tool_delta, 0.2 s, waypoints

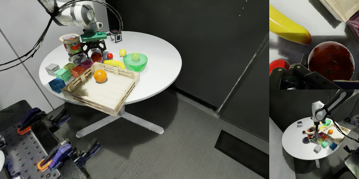R -258 436 781, -2 100 -3, -94 -2 -34, 88. Camera 490, -1 68 73, 100 1 0

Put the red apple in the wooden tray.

R487493516503498502500
